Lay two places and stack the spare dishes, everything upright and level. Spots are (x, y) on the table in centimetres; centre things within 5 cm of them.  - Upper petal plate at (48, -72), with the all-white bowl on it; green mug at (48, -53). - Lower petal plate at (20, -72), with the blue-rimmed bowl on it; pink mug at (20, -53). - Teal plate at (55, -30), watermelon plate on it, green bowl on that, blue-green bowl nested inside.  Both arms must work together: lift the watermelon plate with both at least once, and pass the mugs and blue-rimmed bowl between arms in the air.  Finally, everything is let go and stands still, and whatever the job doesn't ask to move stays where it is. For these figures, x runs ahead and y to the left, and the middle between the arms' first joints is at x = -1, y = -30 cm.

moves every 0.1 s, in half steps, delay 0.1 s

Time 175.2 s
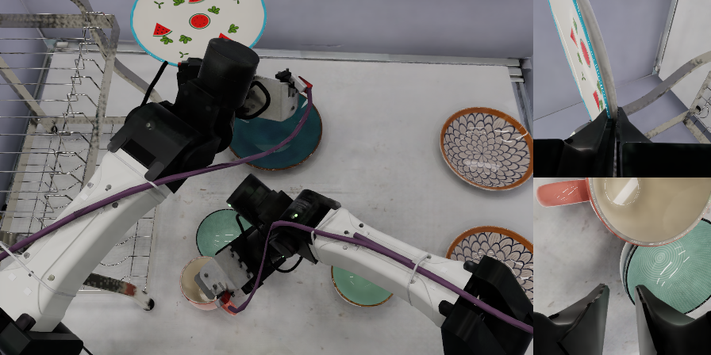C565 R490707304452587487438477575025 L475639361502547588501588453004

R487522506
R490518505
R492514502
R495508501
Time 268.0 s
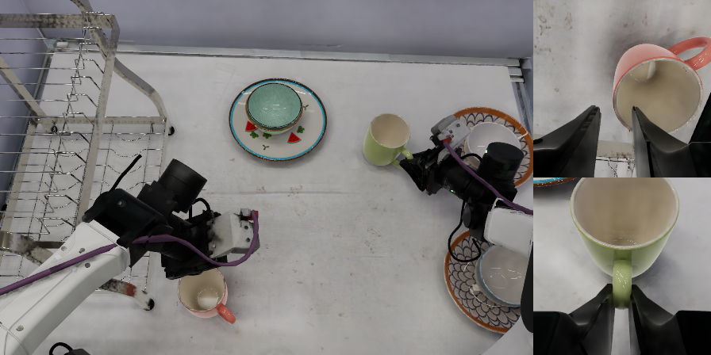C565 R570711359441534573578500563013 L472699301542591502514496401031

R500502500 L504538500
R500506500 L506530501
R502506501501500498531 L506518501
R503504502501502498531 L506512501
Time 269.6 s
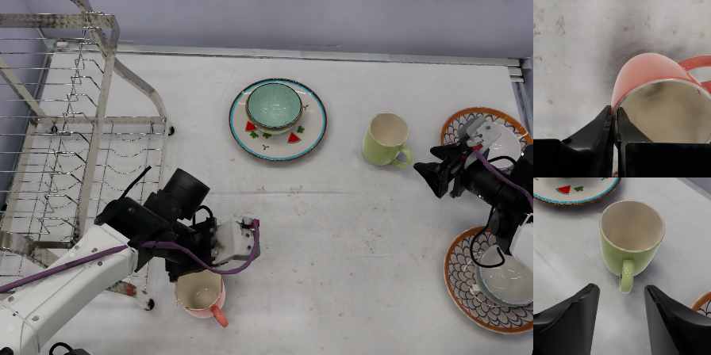C565 R573693350437527573574492567043 L473706301543590501512496401005

R452486424483474494500 L519448504500492500496
R446480423484472492500 L526438511503490499496
R439476419486470492500 L542436519504482498496
R432478415486468492500 L554442519503474499496
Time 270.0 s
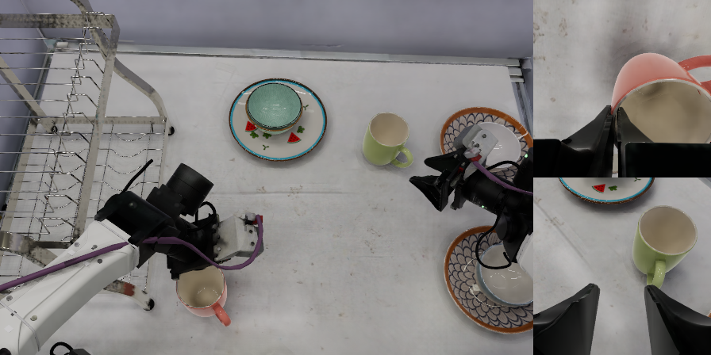C565 R567689342429530564565492575043 L474702301542591501513495401005

R434488411485468491500 L560448520500468500496
R436500405482470491500 L569450525500462500496
R440508403480470490500 L575450531503456499496
R442512399480472490500 L578452533504454498496
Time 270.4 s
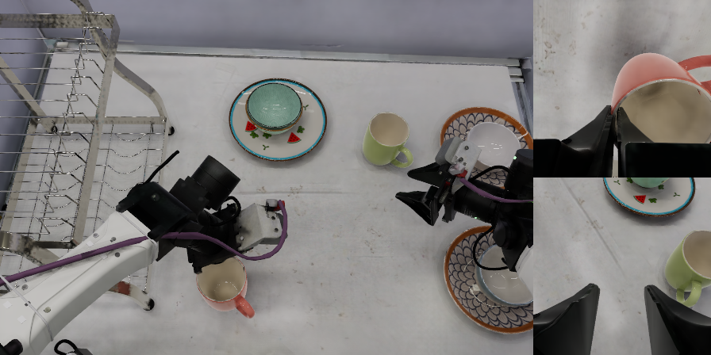C565 R557684332421533552552490585043 L483698303541591504522494403005

R444514396477472491500 L582452535504452498496
R445518394477472491500 L583452536505452496496
R448522394476472490500 L583450541508452495496
R464524413477480491500 L560456532508460495496
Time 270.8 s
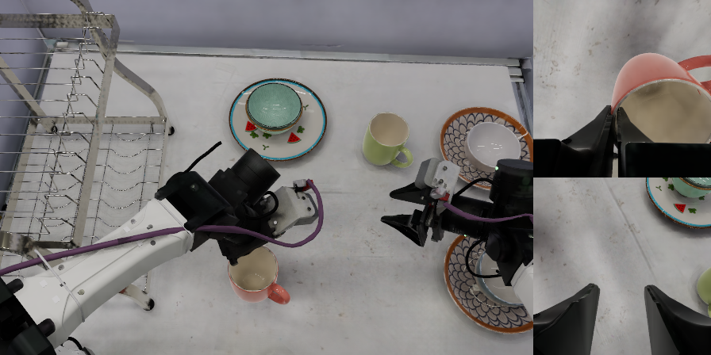C565 R548683320416537540539490591043 L495695307538592510538494408005

R471524420476482490500 L552456527508464495496
R478524428476484490500 L544458524508468495496
R478524428476484490500 L546456525508470495496
R481518435478486489500 L545458522509474494496
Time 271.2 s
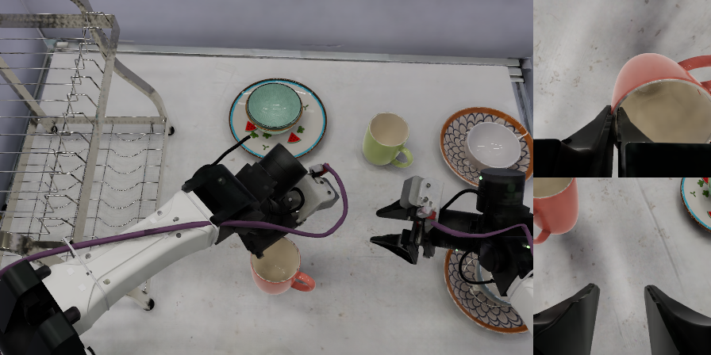C565 R543683312413540530530493595043 L502694310535592515550495414005

R486512442481490489500 L538458518509476494496
R491510453484492488500 L530460516509480494496
R494510459486494489500 L526460516509482494496
R498510464487496487500 L526460516509484494496
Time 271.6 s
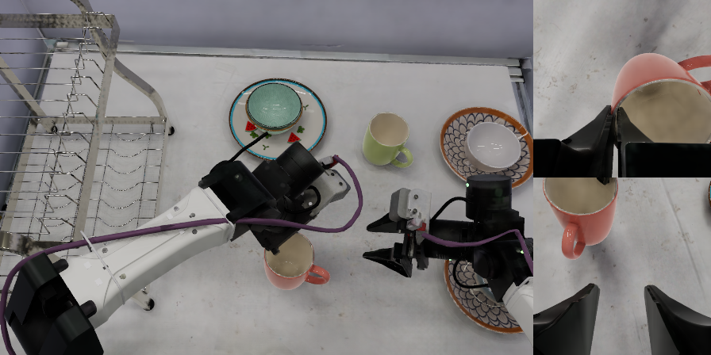C565 R539683306412541523523496597043 L506693311534593518557495418005

R498510464487496487500 L527460517509484494496
R498508464487496487500 L529460518509484494496
R499508467488496488500 L527462517509486494496
R503508472488498488500 L520462514509488494496
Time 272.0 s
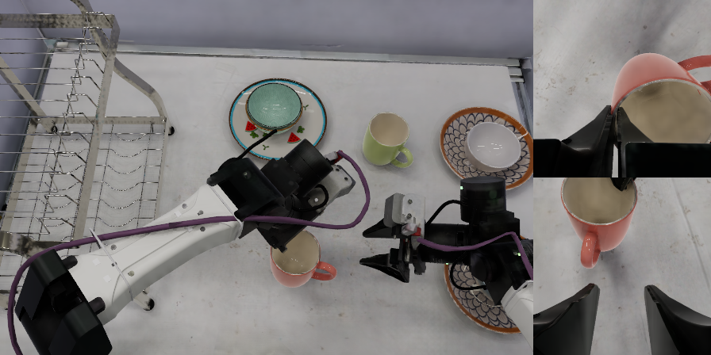C565 R537683304412543520520497598043 L509692312532593519560496420005

R507510476488500488500 L516464512509490494496
R510510480488502488500 L513462510510492492496
R509510482490502489500 L514462511510492492496
R509510482490500489500 L514462511510494492496
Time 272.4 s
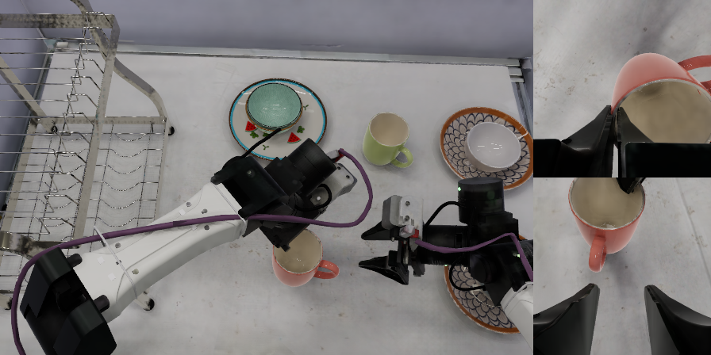C565 R537683303412543519520498598043 L509692312531593519561496421005

R509510482489500491500 L514464511510494492496
R507510481491500492500 L509474508507496492496
R506512483490500494500 L502486504
R505512484490500497500 L499492502
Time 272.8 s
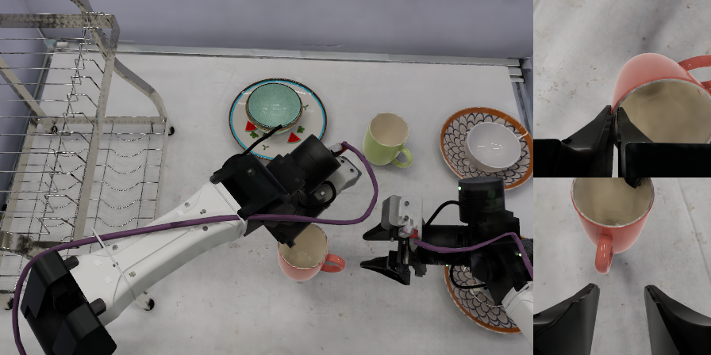C565 R538683302413546518520498598043 L511689313533591523563497423005

R503508488492500498500 L500492500
R502502492 L500492500
R499500497 L500492500
L500492500
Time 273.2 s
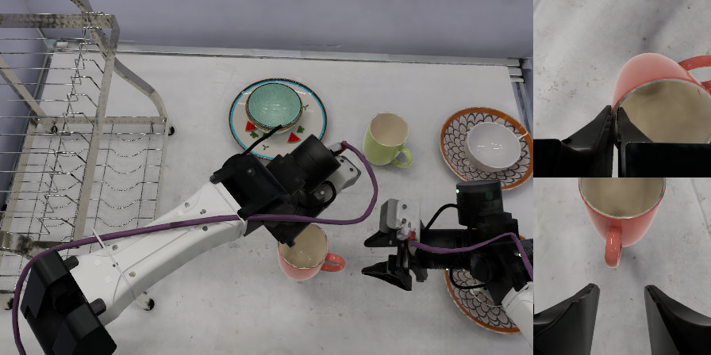C565 R538685300414548516520502598043 L511689313533591523564497423005

R499498502 L500494500
R498496503
R498498503
R499498502 L500508500
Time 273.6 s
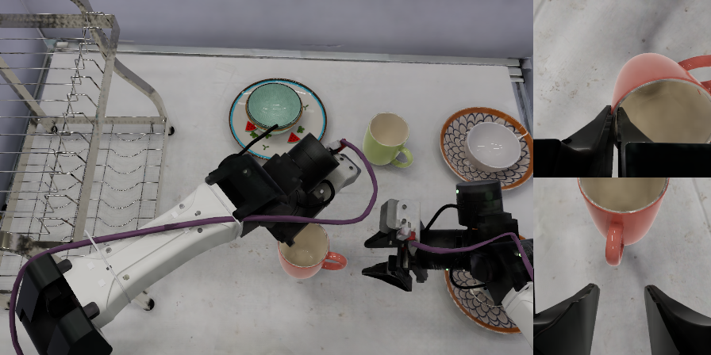C565 R538685300414548516520502598043 L511687313535590525564497423005

R499498502 L500508500
L498508499
L499508497
L499508497
L499508497
L500506500
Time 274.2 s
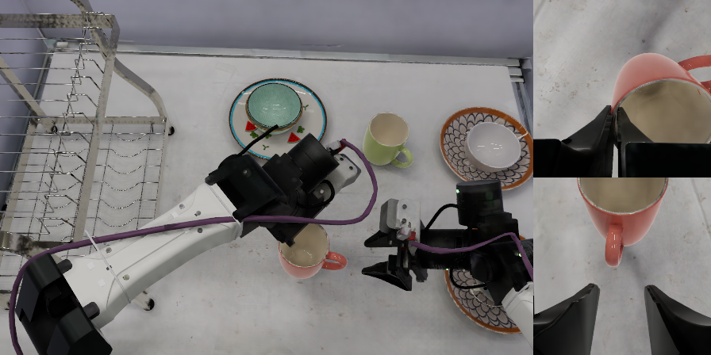C565 R538685300414548517520501598043 L511687313535590525564497423005

L500504500
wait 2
R492502498498506499500
R483504494499510497500
R469514493499516495500
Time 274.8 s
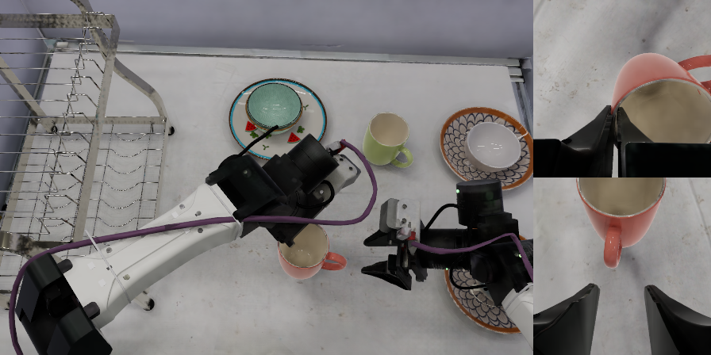C565 R537684300414548517520500598043 L511687313535591525564497423005

R465530495495522492500
R473538502492524493500
R482540515492524493500
R489536522494522494500
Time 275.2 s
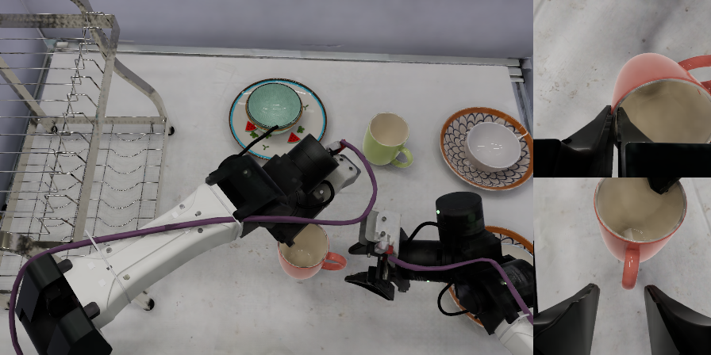C565 R531685297415549520522499597043 L511687313535591525564497423005

R491534523496518495500
R491532518498514496500
R492534516496510495500
R496532511496510495500
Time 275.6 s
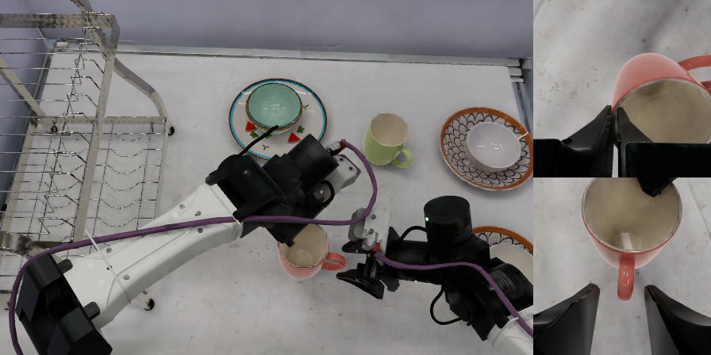C565 R528687299417550524527498596043 L511687313535591525564497423005

R496532511496508495500
R496534511495508497500
R497534510495506497500
R499532509495506497500
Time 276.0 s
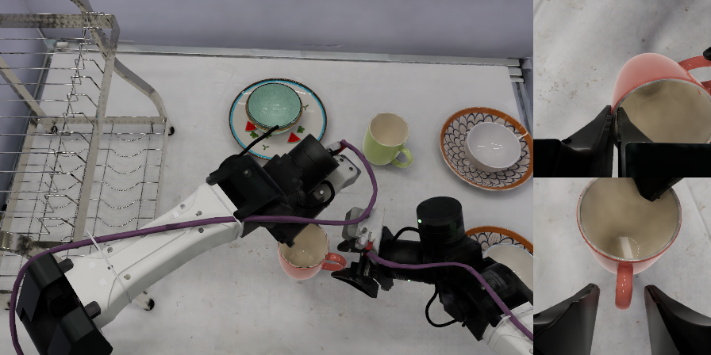C565 R527688300417550525528498596043 L511688313534591524564496423005

R501528505496506495500
R504524505498506496500
R505524503498506496500
R507524504496506495500
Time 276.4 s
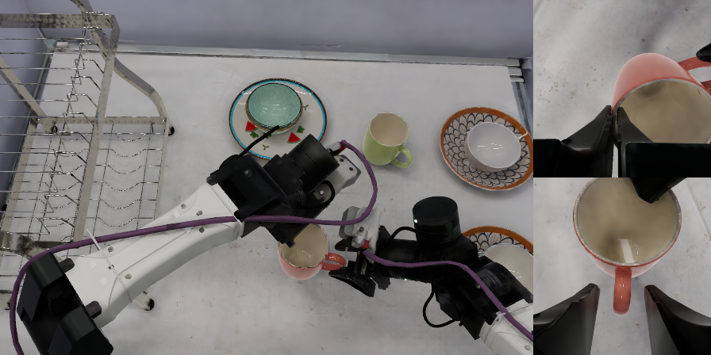C565 R526689300417550525528499596043 L511688313534591524564496423005

R505524503496506495500
R505520503496504495469
R503514502497502498469
R502508501498502499477
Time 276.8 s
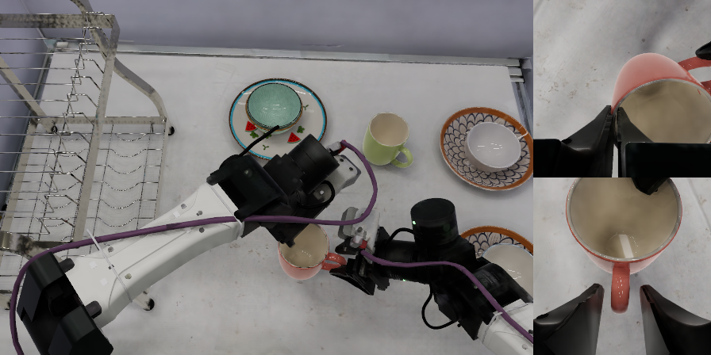C565 R527691301418551526530500595024 L511688313534591524564497423005

hold
hold
hold
R502500501501500498486
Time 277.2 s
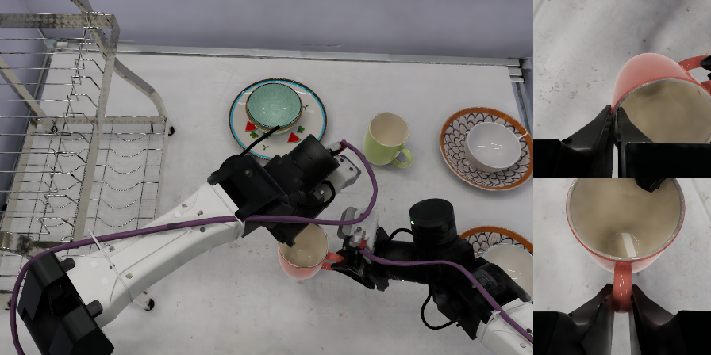C565 R527692301418551526531501595013 L511688313534591524564497423005

R502500501501500498486
R502500501503500499487
hold
hold
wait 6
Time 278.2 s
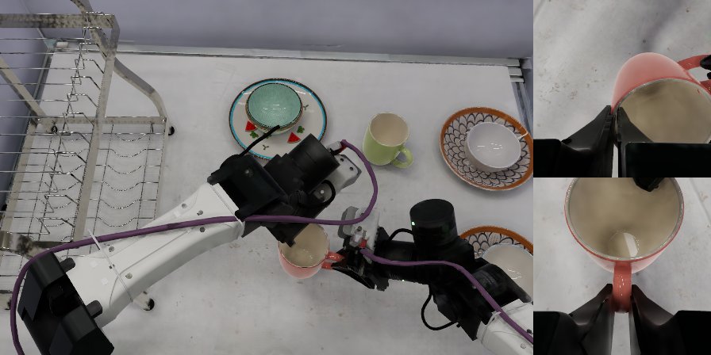C565 R527692301418551527532500595013 L511688313534591524564497423005

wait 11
L498504499500500500526
L498508499500500500526
R514502497497504501490 L497508501500500500523
R520490498499508506490 L494510506
R543490498503514511490 L492504509504496505500
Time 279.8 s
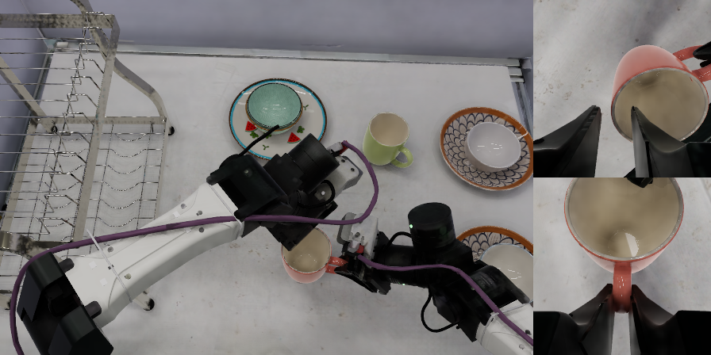C565 R529695300421555526531499595013 L512687312537591522562493422030

R564492494503520514490 L491496511506496506500
R561488492503518514490 L491494511506496506500
R558486486502516515490 L490484513506496506500
R556490480502512515490 L487478511505496508500
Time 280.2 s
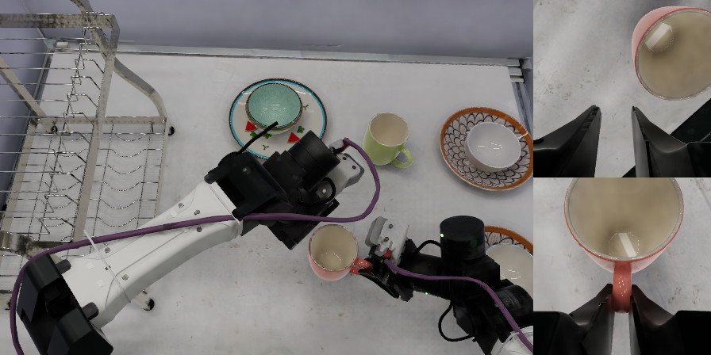C565 R541698300426555538544497590013 L513685312538590522562493422030

R564496476501514517490 L487470511505496508500
R545492480500508516490 L488482509504496509500
R541492478501506517490 L480486509503496511500
R542494476500504519490 L474488508501494514500
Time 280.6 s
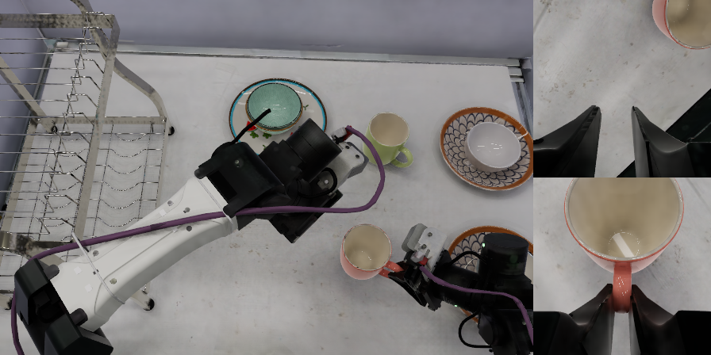C565 R554700299431554549555495583013 L513677312540588524562493422030

R556498473502510520490 L470480510501494514500
R537496478500506519490 L476490513501494514500
R524502475505500519490 L450502517498486515510
R519510476505498522490 L427514521497482517510
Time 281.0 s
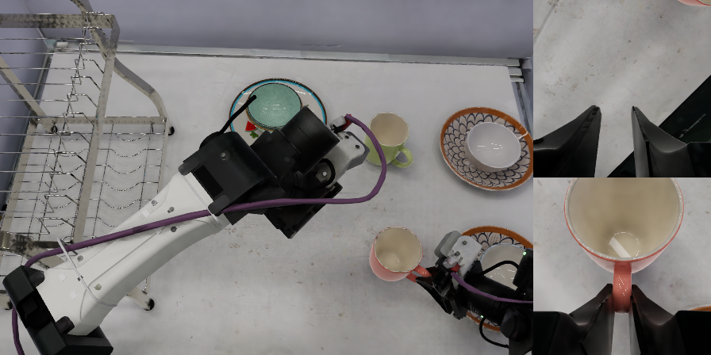C565 R566702297438554557565494576013 L512668311542587525562493422031

R517510480504500524490 L424520524497480517508
R506512487504500521490 L418516523501480514500
R484502492508492521490 L422520516501482514500
R474498496509492524490 L428528515499482513500
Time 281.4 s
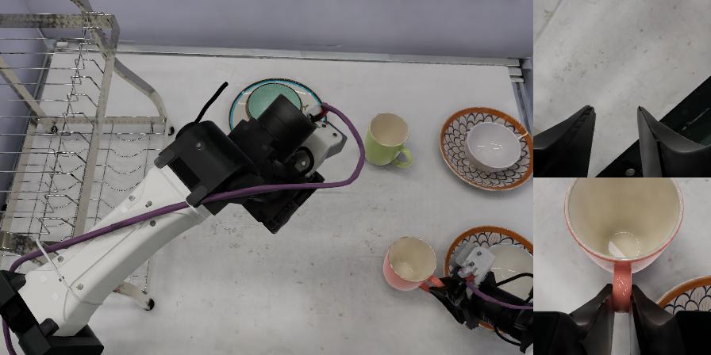C565 R573709294440555558567496574013 L504666313539589526567493426040

R478492501509496524490 L436532517499482513500
R482492503507500523490 L445534518499484513500
R482492503504500521490 L455534517499488513500
R483494501502502520490 L460534516500488512500
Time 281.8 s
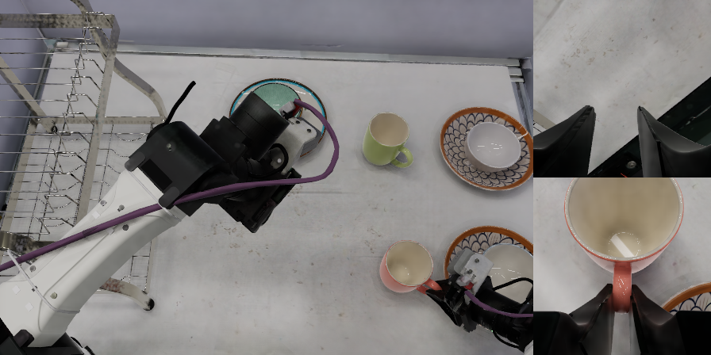C565 R572710294437551558565494576013 L496666314537589527571493430040

R484498500500502519490 L462532517500488512500
R484500500499502518490 L463534515500488512500
R487504499497502517490 L464530518500490512500
R488506497495504516490 L464530518500490512500
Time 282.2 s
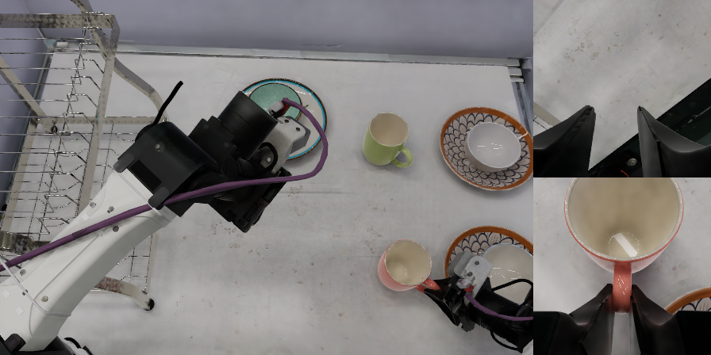C565 R571710294436549559564493576013 L493666314536589528572493431040

R489504496495504516490 L471530517500490512500
R490504494493504515490 L475532515500492512500
R491504492492504514490 L478534513500494512500
R491504492490504513490 L478534513500494512500
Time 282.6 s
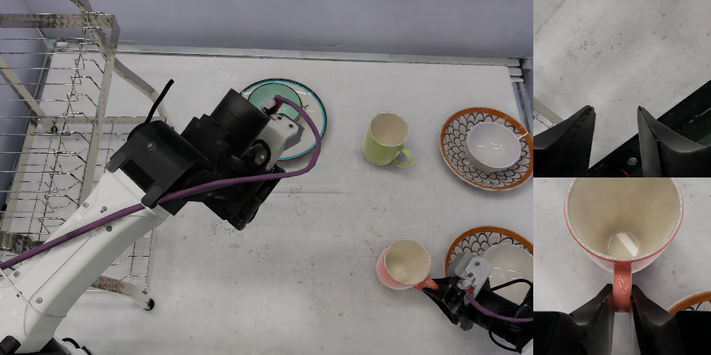C565 R571711295435547560564492576013 L492666314535589529574492433040

R491502492490504513490 L480532514500494512500
R491502492491504511490 L482530515502494513500
R491502492491504511490 L483526516503494511500
R491502492492502509490 L489518514505496508500
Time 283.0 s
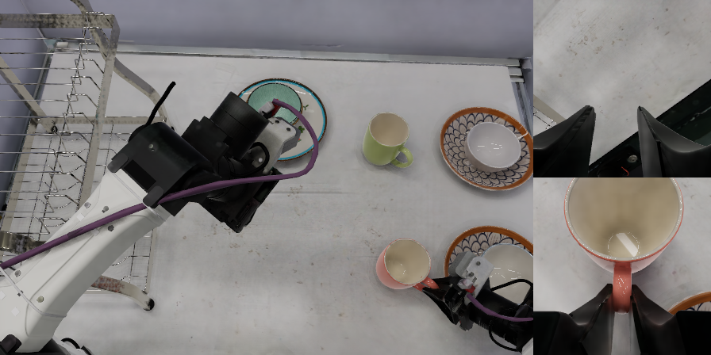C565 R571711295434546560565494576013 L490668314533590527574493433040

R494502494493502508490 L494510513504496505500
R494500494494502506490 L498502511
R496500495 L500498507
R496500495 L502498504
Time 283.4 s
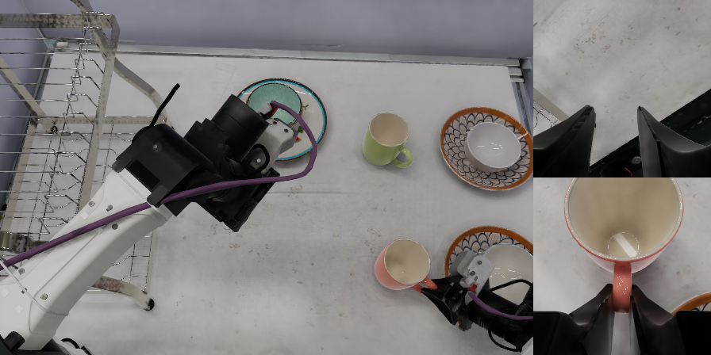C565 R570711295434545559566497575013 L489670315530591529576496435040

R498500496
hold
hold
hold
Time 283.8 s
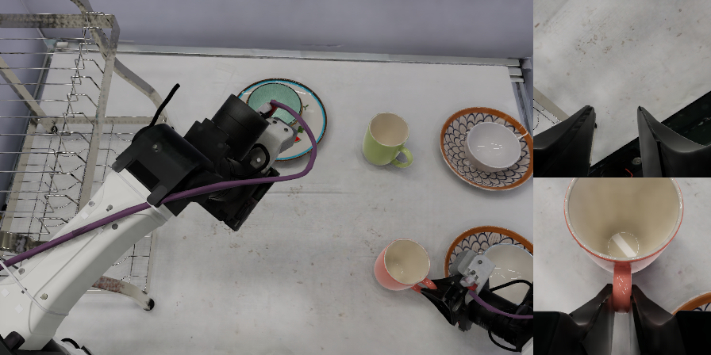C565 R570711295434545559566498575013 L489670316530591530576497435040

hold
hold
hold
hold
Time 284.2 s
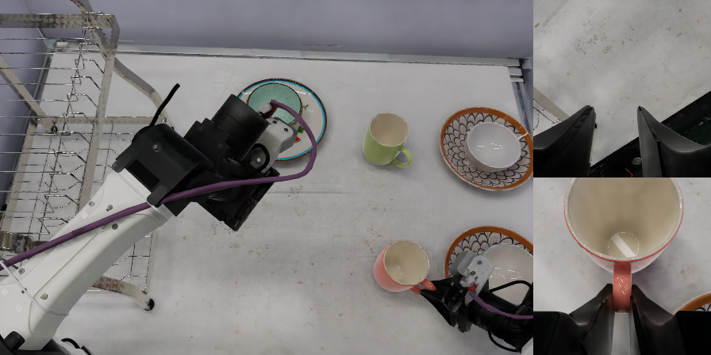C565 R570711294433545559566499575013 L489670316530591530576497435040

hold
hold
hold
hold
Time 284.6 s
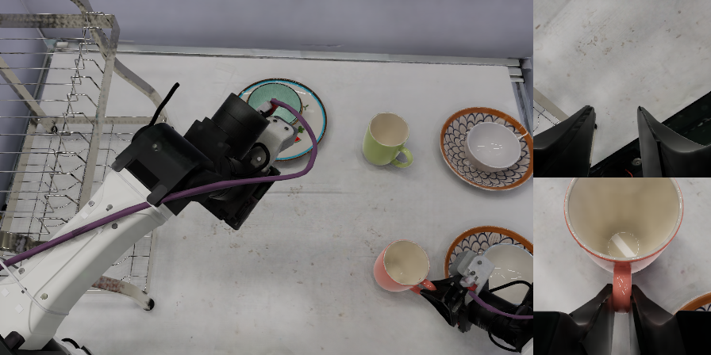C565 R570711294433545559566499575013 L489670316530591530576497435040

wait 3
R502502501501500498531
R502506501503500499531
R502504501503500499528
R504500505
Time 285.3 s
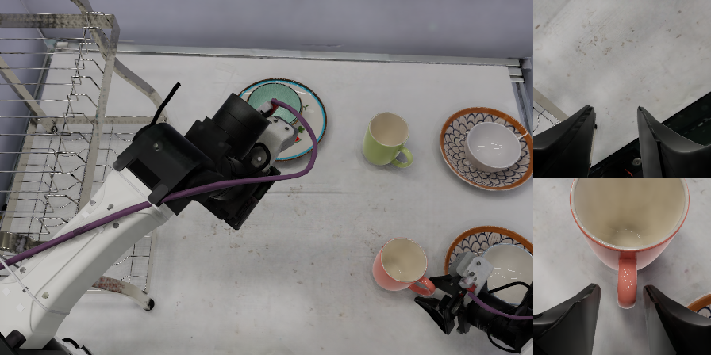C565 R569712293433546559566501575042 L489670316530591530576497435040

R511490504
R516484500
R528470492507500497500
R538454488508498495500
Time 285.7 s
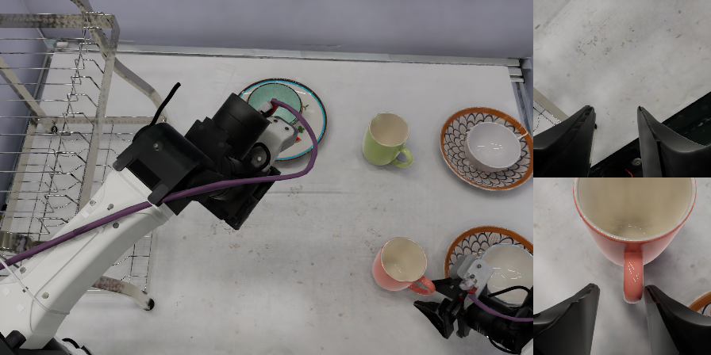C565 R570713292433546559567503574043 L489670316530591530576497435040

R539428489510494495500
R528416484511490493500
R502400492510488492500
R485388502509490494500
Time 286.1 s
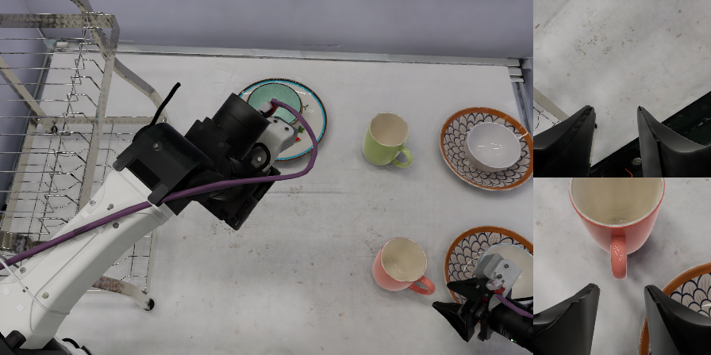C565 R576705290434545560569504572043 L489670316530591530576497435040

R470382515506492494500
R462382524
R468404523497500505500
R478424524497506510500
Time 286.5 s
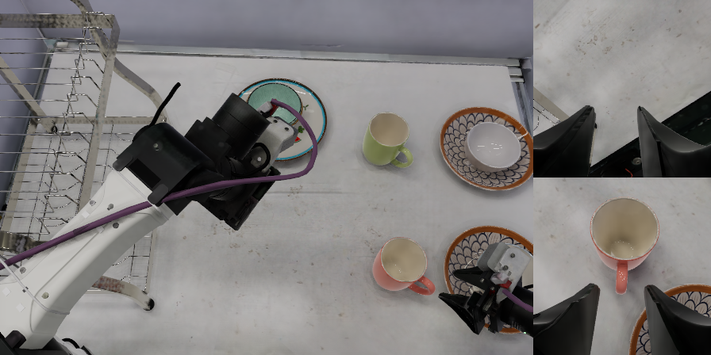C565 R572689291433547558564496577043 L489670316530591530576497435040

R497452521498508508500
R504470521501506505500
R507474519507504500500
R507476519509502496500
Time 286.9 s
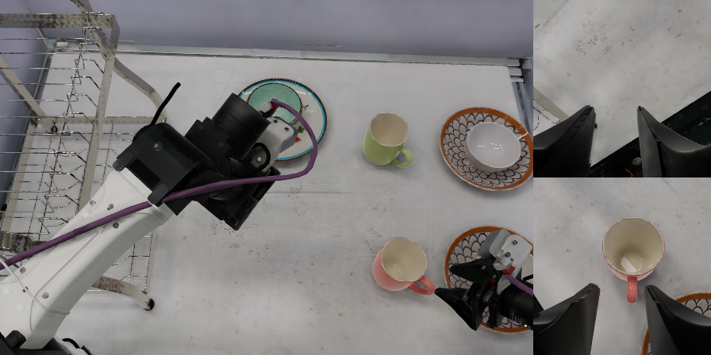C565 R569684291432547557566503575043 L489670316530591530576497435040

R506476520510500495500
R508476521512500496500
R507480519512500496500
R505486510509500496500
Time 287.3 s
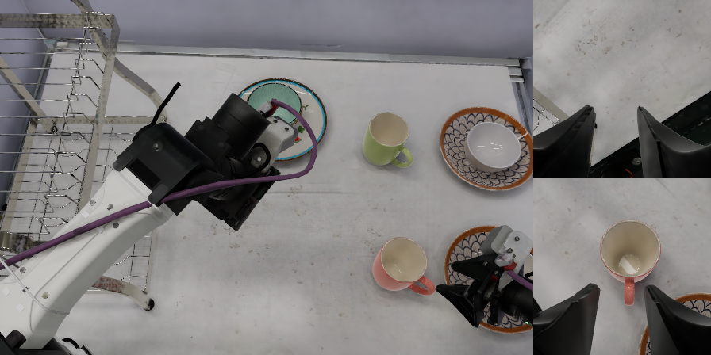C565 R570682293433547558566502575043 L489670316530591530576497435040

R501492505
R499494502
R499496502
hold
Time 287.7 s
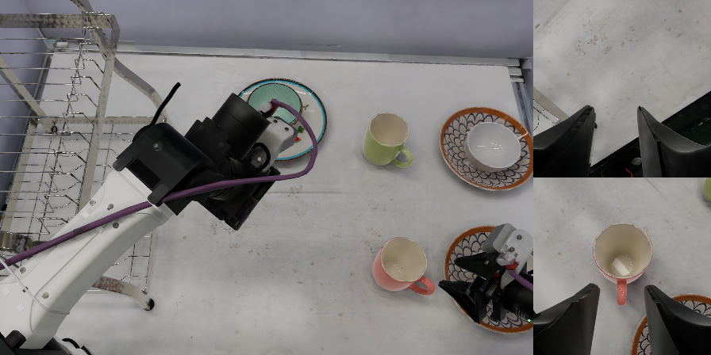C565 R570681294434546559566498575043 L489670316530591530576497435040

hold
hold
hold
hold
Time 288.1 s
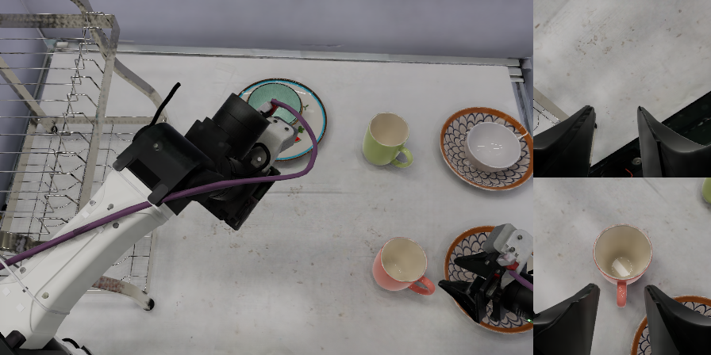C565 R570681294434546559566498575043 L489670316530591530576497435040

hold
hold
hold
hold
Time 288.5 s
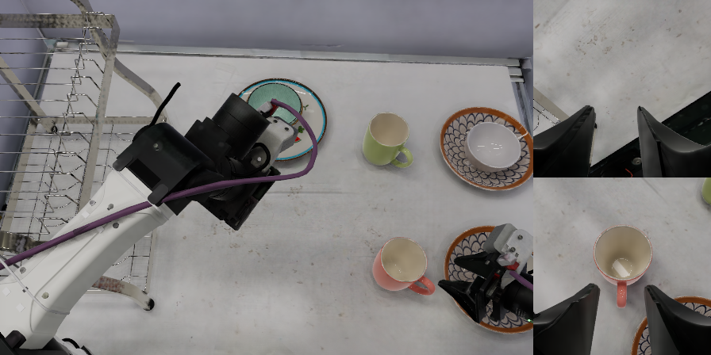C565 R570681294434545559566498575043 L489670316530591530576497435040

hold
hold
hold
hold
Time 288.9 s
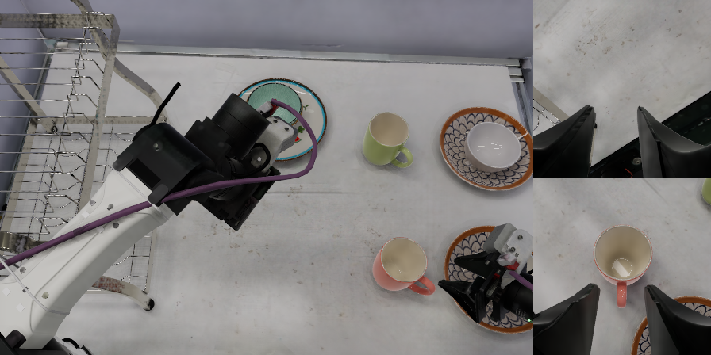C565 R570681294434545559566498575043 L489670316530591530576497435040

done
